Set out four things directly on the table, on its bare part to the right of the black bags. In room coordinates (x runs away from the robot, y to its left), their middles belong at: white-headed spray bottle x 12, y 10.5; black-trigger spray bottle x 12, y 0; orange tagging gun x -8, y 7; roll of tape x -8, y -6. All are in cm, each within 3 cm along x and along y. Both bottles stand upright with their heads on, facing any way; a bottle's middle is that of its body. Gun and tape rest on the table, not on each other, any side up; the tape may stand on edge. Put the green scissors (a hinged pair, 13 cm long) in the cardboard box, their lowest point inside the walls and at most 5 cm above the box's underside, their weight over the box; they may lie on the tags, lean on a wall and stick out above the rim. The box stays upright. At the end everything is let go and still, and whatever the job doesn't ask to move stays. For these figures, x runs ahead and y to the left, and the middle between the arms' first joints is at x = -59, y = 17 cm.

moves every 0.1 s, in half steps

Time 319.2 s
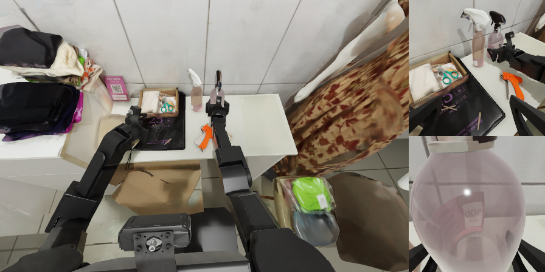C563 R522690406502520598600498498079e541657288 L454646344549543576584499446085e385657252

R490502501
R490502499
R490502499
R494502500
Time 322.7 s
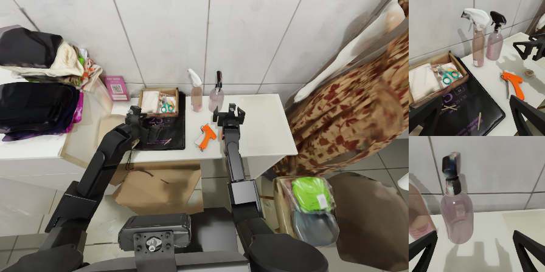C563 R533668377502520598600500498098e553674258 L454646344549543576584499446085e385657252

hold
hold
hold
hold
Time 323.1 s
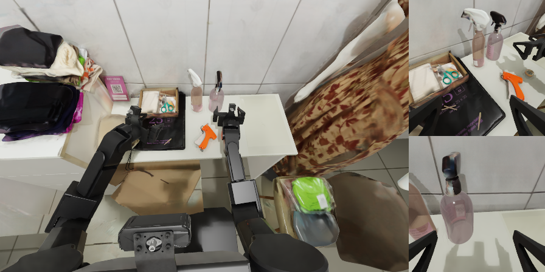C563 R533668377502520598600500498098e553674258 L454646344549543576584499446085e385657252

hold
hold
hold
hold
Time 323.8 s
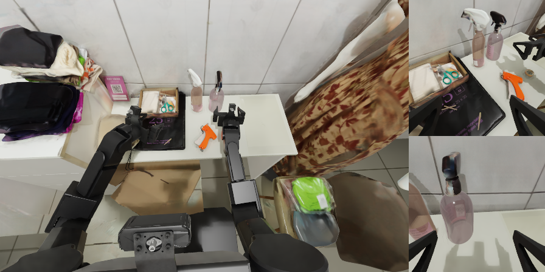C563 R533668377502520598600500498098e553674258 L454646344549543576584499446085e385657252

done
